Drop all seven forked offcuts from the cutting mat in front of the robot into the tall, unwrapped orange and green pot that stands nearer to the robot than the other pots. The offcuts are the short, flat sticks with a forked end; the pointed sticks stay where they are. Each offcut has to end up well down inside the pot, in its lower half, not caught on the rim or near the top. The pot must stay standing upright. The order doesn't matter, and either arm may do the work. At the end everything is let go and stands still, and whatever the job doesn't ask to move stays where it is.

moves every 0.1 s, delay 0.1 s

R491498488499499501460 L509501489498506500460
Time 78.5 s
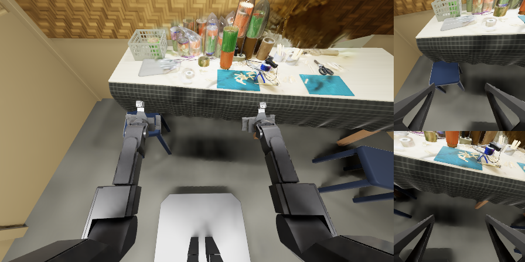C558 R576634347507556582599486501099e583608230 L440630347489553584599514505099e437608228

R481495477498498502460 L519502478497513500460
R482493477500498501460 L515501477498511500460
R476492477500498502460 L511502476497511501460
R472490475500498503473 L518498476498514501472
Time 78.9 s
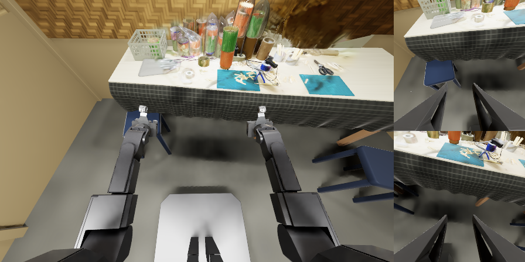C558 R573634340506559581599487502041e582608224 L446631340501556583599512491041e435608223

R475490478501498503489 L515496480499511502488
R476492477500498502500 L515501476497511501500
R476490475499498502500 L521500475497514500500
R477491477500498502500 L514499478498512501500
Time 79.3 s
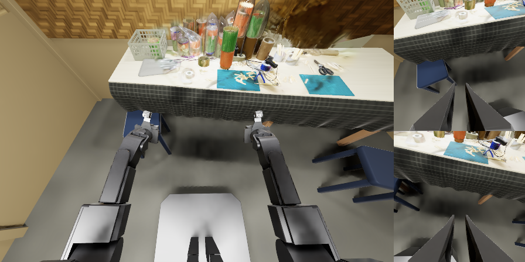C558 R566632331503561580599489505021e579609216 L454631332515559580596511474020e430606218

R476491477500498502500 L515501477498512501500
R475490475499498503500 L519500475497514501500
R477490478500498503500 L516501477497512501500
R477491477500498502500 L515500477498512501500
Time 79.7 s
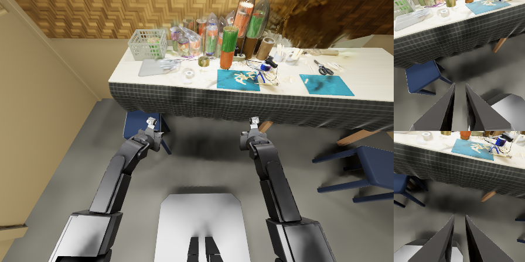C558 R558630321500562578599491507021e576609208 L461632323528562573590509458020e425604213

R477490474500498502500 L519500474497514500500
R477491477500498503500 L516501477498512501500
R477491476499498503500 L516502477498512501500
R477489475499499503500 L519501473497514500500
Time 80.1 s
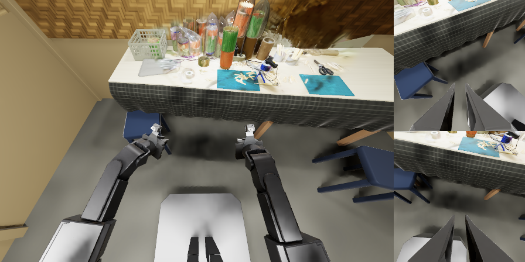C558 R551629312497564577599493510021e573608200 L468632314540564566582508443020e420602210

R478490477500499503500e497496483 L516501476497512500500
R477491476499498503500e499495483 L515502476497512501500
R477490476499496502500 L518501475497513501500
R483491477 L516501476497512500500
